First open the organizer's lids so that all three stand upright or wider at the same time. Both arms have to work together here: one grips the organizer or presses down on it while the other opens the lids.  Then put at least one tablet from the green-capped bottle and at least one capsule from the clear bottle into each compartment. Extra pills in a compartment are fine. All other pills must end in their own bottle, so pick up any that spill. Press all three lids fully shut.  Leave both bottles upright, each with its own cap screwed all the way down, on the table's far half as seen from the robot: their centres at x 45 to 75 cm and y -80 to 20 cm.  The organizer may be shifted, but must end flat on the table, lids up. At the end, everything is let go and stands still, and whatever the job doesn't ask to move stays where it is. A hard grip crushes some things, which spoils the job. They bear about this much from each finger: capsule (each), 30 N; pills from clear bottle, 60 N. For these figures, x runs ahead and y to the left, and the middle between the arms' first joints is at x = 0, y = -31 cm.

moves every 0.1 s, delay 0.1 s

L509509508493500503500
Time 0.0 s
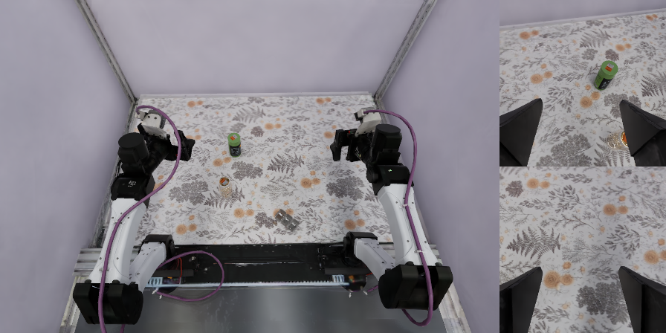C560 R576684378480546587598505520086 L446672378532523592595487470087

L519518515486499506500
L527522522480499509495
L526521526478497511495
L520516526479494511493
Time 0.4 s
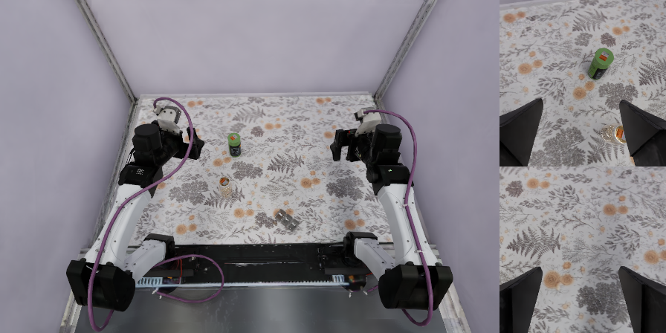C560 R576684378480546587598505520086 L454680382534539585594487468085

L519514524480493512500
L520512523481493511495
L521515523480494511500
L520518521478494511500
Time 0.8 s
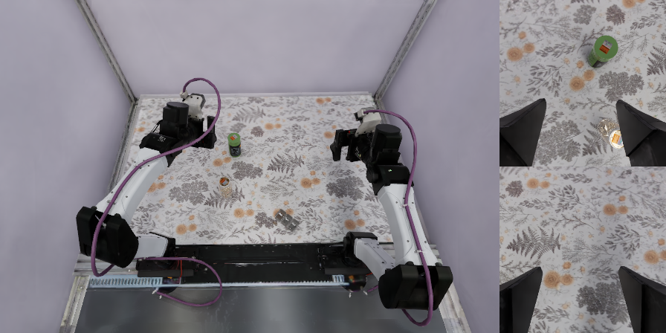C560 R576684378480546587598505520086 L463687391527562574596492472078

L521518520477494511500
L521519519477494511495
L522520516477494511495
L520522513476494511500
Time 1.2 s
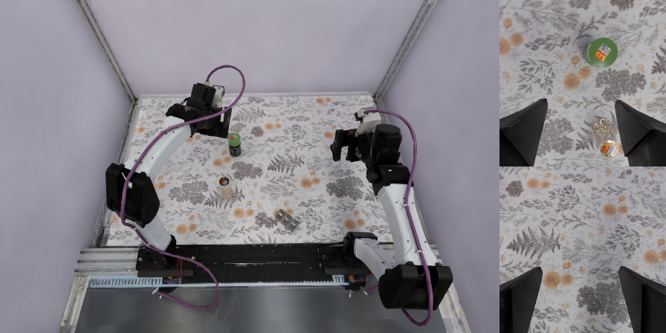C560 R576684378480546587598505520086 L471694400518579558597496475075

L519523511476495511500
L510515503481495509500
L506515498487496507500
L504512495492496505500
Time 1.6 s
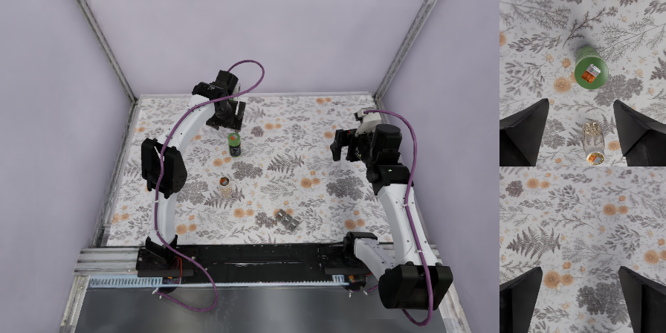C560 R576684378480546587598505520086 L479702408510590542597500478073

L507508501496497503500
L510508507499497502500
L509507507
L505506504
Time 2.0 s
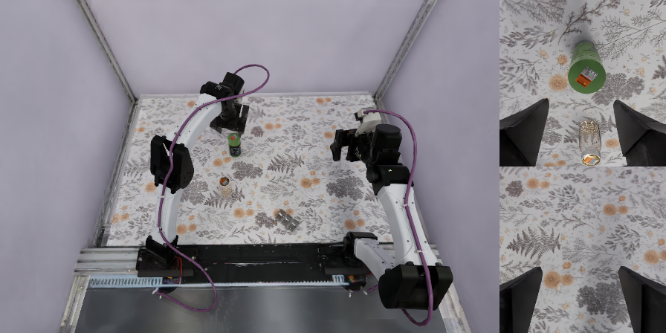C560 R576684378480546587598505520086 L482707408507593536598501479073

L504502504
L503501504
L503503506
L504506506
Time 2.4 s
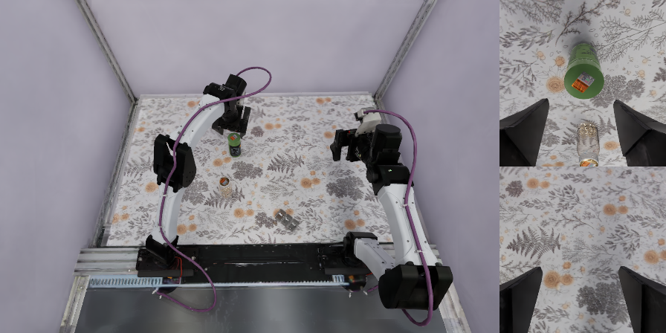C560 R576684378480546587598505520086 L483709408506593535598502479073

L505508507
L504507506
L503505505
L501503503
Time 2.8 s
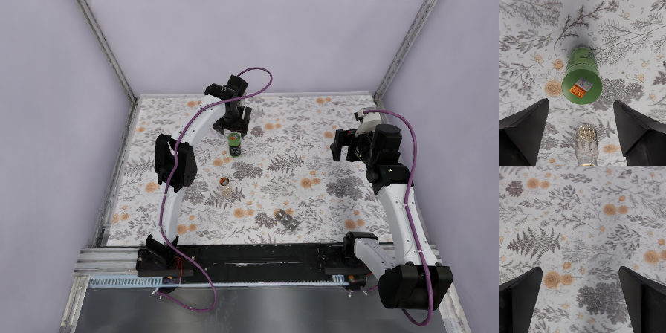C560 R576684378480546587598505520086 L483710409506593536598502479073

L501503503
L501503502
L501503502
L501503502
L500503501
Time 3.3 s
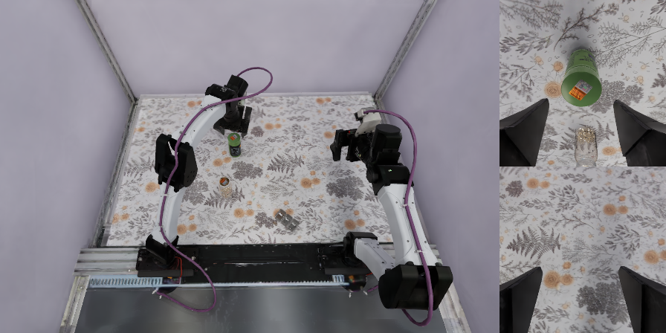C560 R576684378480546587598505520086 L484711409506593537598502480073

hold
hold
hold
hold
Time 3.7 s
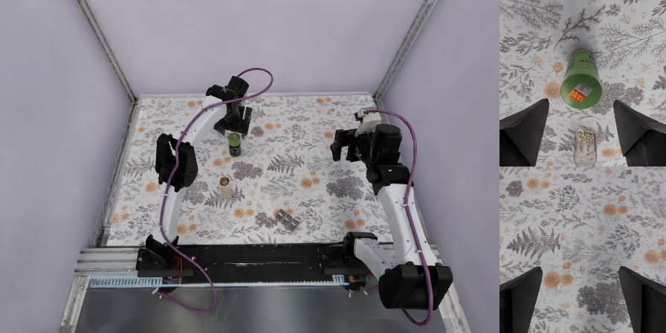C560 R576684378480546587598505520086 L484712410505593537598503481073

L500505501500501499495
L500509501500501499495
L500512501
L501506502
L502503504
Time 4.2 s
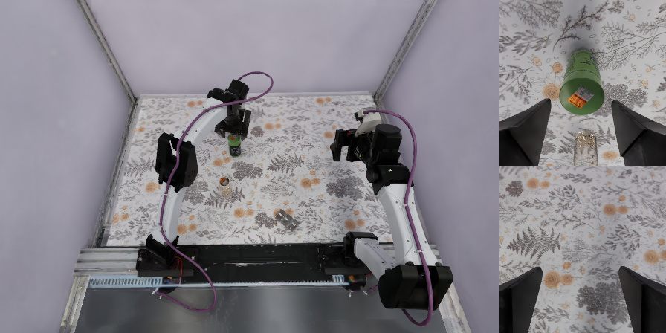C560 R576684378480546587598505520086 L483716409504593535598503481069

L502502504
L501505502
L500504501
L501502501
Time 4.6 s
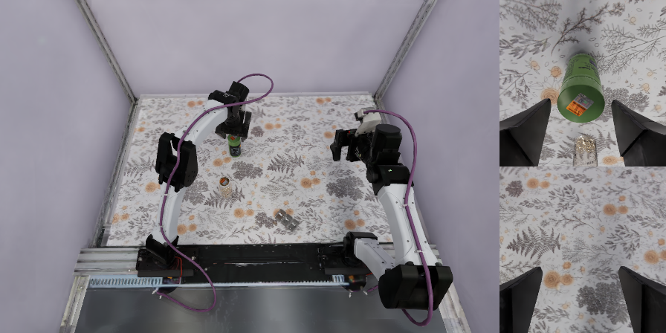C560 R576684378480546587598505520086 L484718410504593536598503481069

L501500502
L501499502
L500497501
L501495501
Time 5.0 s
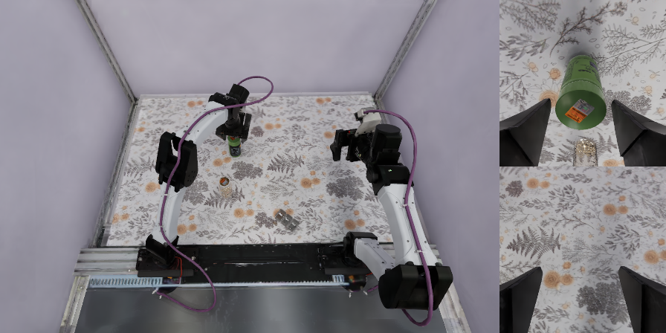C560 R576684378480546587598505520086 L484720410504593536598503481069

L501494501
L501494501
L500494501
L500494500
L501494500
L502494500
L502494500
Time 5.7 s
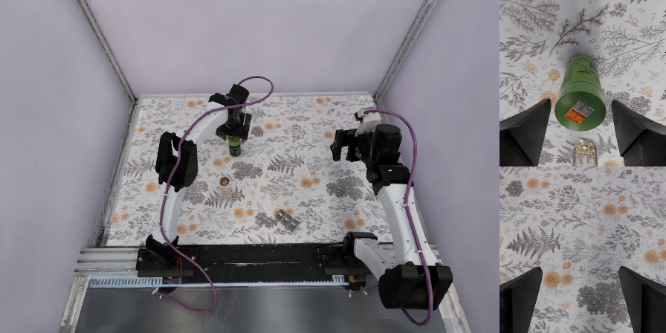C560 R576684378480546587598505520086 L484720410505593536598503481069

L501494500
L500494500
L500494500
L500494500
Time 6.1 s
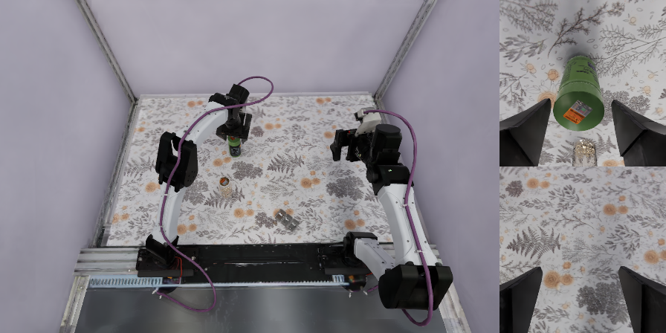C560 R576684378480546587598505520086 L484720410505593536598502480069

L500494500501500500460
L500495500501500500460
L500496501501500500460
L499498501500499500460
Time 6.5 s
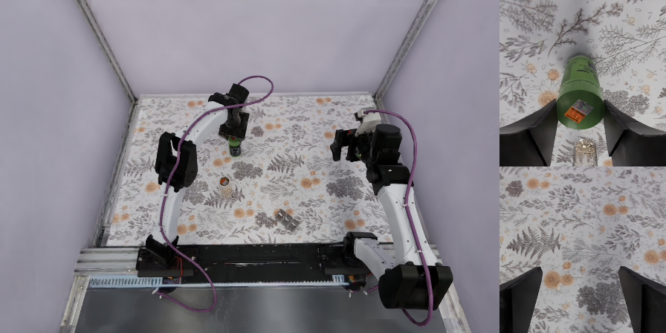C560 R576684378480546587598505520086 L484720410506593536598502480048

L499498501500499500460
L500498500500499500460
L500493500
L500488500
L487481497500495500490
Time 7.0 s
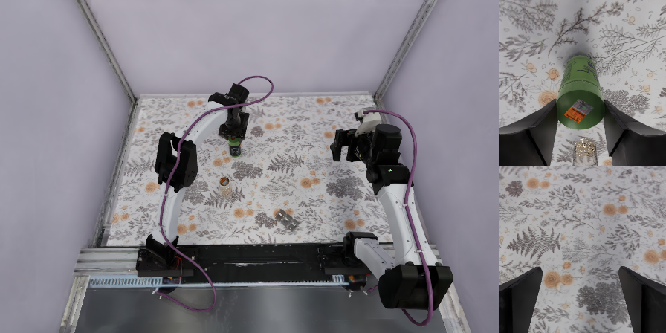C560 R576684378480546587598505520086 L484719409506593536598502480048

L474478493500491500490
L468480490500489500490
L457486487499486500490
L452495485498484501490
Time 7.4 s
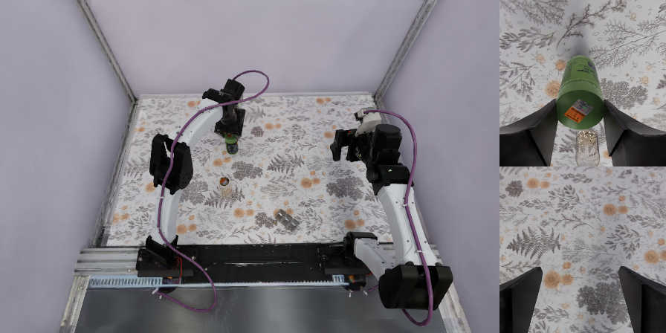C560 R576684378480546587598505520086 L480712408506592538599501484048

L450503483497483502490
L463506489498487502490
L464506492500487501490
L463506492501486501490
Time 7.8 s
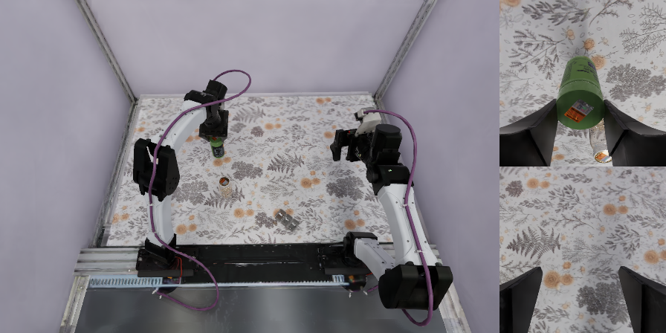C560 R576684378480546587598505520086 L467709402500593536600501495048

L456507488500484501490
L464505494501486501490
L463505496502486501490
L463508495502486500490
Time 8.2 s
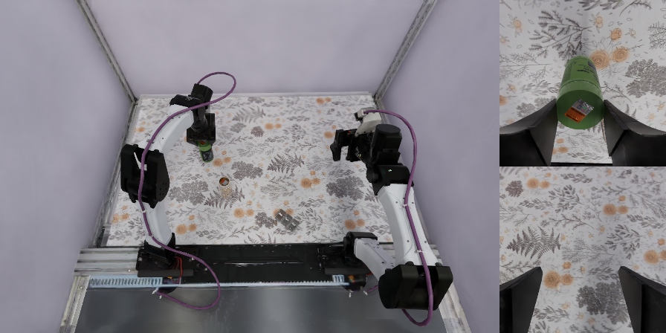C560 R576684378480546587598505520086 L456709397496593535600502506049

L456511489500485501490
L464509493500487501490
L464508494501487501490
L464510493501487501490
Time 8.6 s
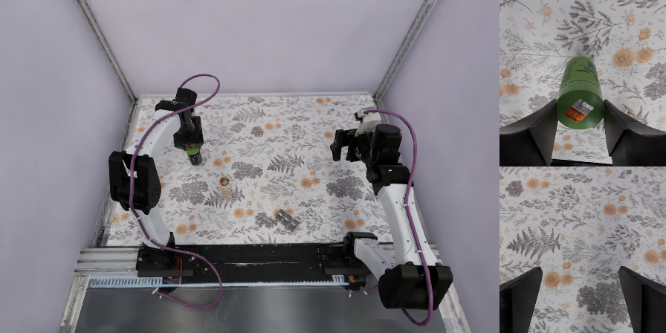C560 R576684378480546587598505520086 L445709393492593535598502517049

L456513488500485501490
L463511491500487501490
L464512492500487500490
L464513492500488500490
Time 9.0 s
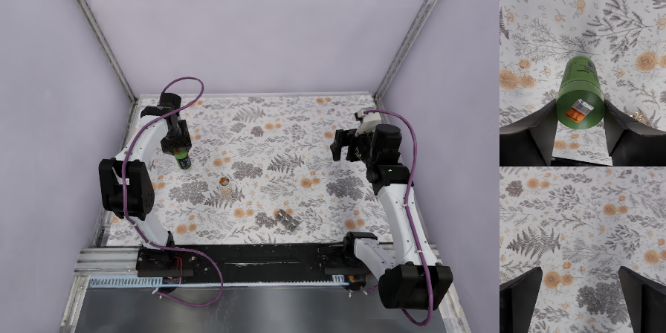C560 R576684378480546587598505520086 L434710389488593534596502528049

L458516489500486500490
L465515491500488500490
L469515492500490500490
L474515494500492500490
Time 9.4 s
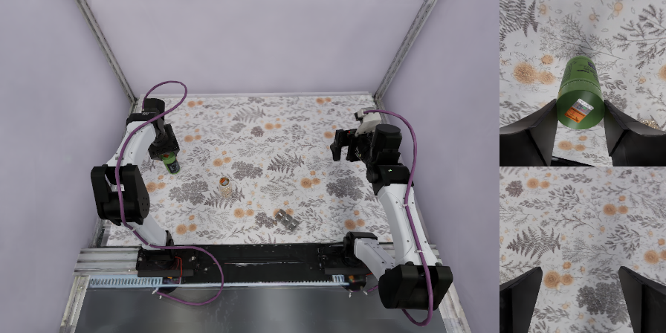C560 R576684378480546587598505520086 L423712385484593533592502539049

L472516493500492500490
L476515494499493500490
L481515496499497500490
L485514498
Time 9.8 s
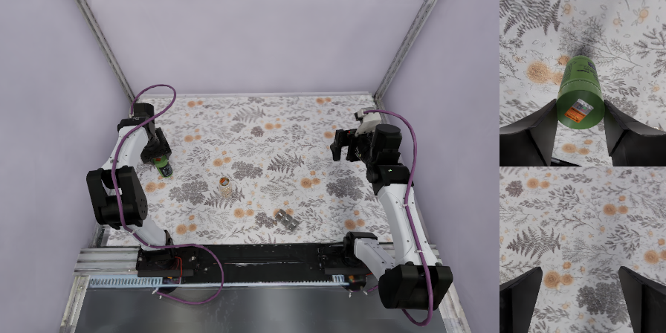C560 R576684378480546587598505520086 L416714382482593531588502547049

L486516497
L487515497
L490514498
L491514499
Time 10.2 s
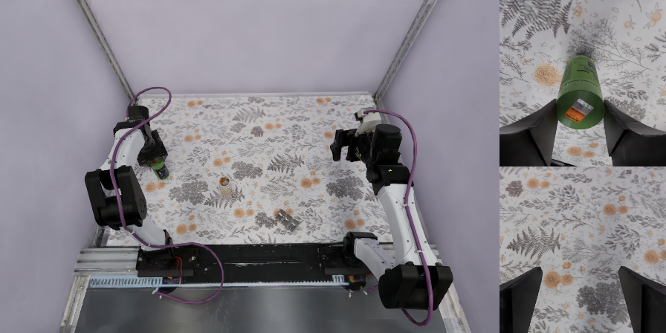C560 R576684378480546587598505520086 L412716381481593531588502547049

L492515499
L493516499
L494516499
L496514500
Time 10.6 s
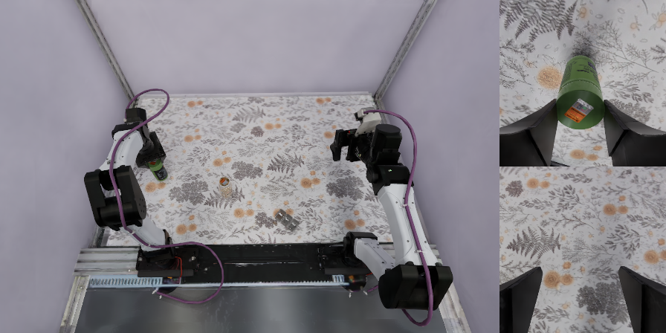C560 R576684378480546587598505520086 L411717380481593531588502547049

L496512500
L497510500
L497510500
L497510499
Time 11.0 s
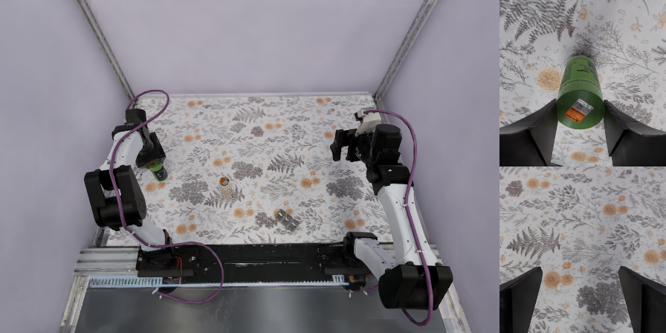C560 R576684378480546587598505520086 L410718381481593532589502546049

L497510499
L498510499
L499508500
L500506501
